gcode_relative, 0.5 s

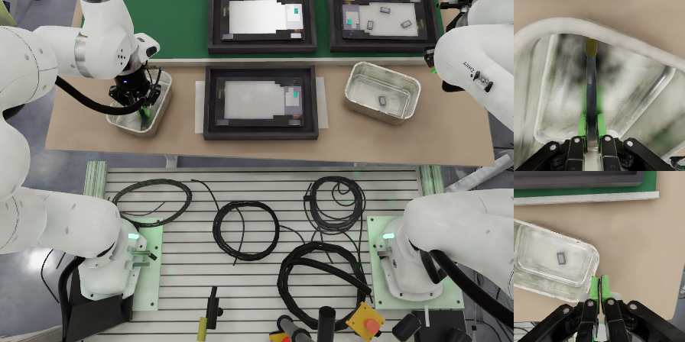R 381 -425 160, 17 0 -99, 0 -100 0, 1. L 336 318 18, -26 -1 -96, 3 -100 0, 9. Camera -144 10 973, 31 0 -95, 0 -100 0

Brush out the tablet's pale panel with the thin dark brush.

T1 G91 G1 X0.0 Y0.0 Z0.0 A0.0 B0.0 C0.0 S0.0
T2 G91 G1 X0.4 Y-6.7 Z53.1 A1.0 B-0.6 C1.6 S0.0
